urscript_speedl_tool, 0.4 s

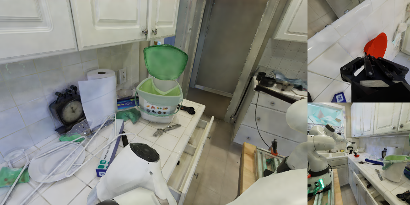R -174 530 144, -50 84 -22, -75 -55 -38, 4. Camera 586, 3 50 86, 100 -7 0

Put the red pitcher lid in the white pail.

speedl(in_tool([-0.118, -0.004, -0.205, 0.00, -0.01, -0.01]), a=5)
rq_move(255)
